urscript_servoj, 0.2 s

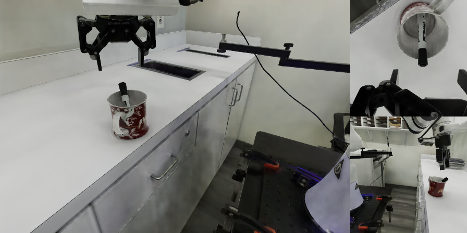R joints -6 -9 14 -139 -17 140 57, 520 34 160, 23 -18 -96, 63 78 0, 87. Camera 224 357 288, 37 -77 -52, -89 -45 3
servoj([-0.1113, -0.1618, 0.2403, -2.4196, -0.2987, 2.4501, 0.9996])
rq_move(1)

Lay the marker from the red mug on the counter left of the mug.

servoj([-0.1132, -0.1557, 0.2410, -2.4222, -0.3032, 2.4584, 1.0016])
